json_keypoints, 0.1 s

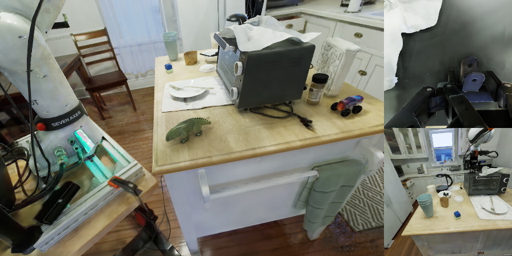R 735 -203 226, -1 0 -100, 64 77 0, 43. Camera -43 -640 396, 51 59 -62, 69 -71 -11
{"arm": {"points": [735.7, -202.6, 346.1, 714.9, -226.6, 226.2, 755.1, -178.7, 226.0]}}

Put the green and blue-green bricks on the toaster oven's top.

{"arm": {"points": [735.5, -202.3, 346.0, 715.1, -226.0, 226.0, 755.1, -178.6, 225.9]}}
